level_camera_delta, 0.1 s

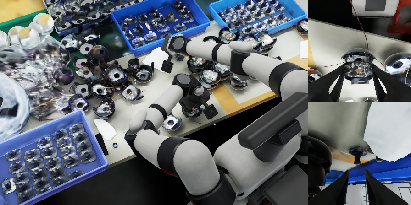R 107 1215 1015, 24 83 51, -91 0 43, 35. L 151 1237 738, 0 100 0, -79 0 -61, 57. Camera 1282, 0 85 53, 100 0 0

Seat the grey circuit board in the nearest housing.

R500500500500500500501 L501502498500501500490
